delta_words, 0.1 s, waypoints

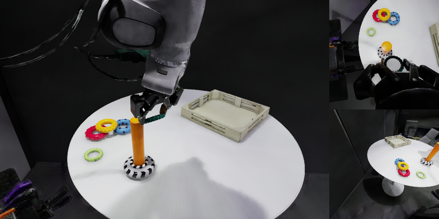R -36 307 511, -22 92 32, 83 1 56, 64. Camera 528, 0 48 87, 100 1 0

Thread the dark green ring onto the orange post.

R left 18 up 15 away 13 tipnear 3 tipright 3 close 41
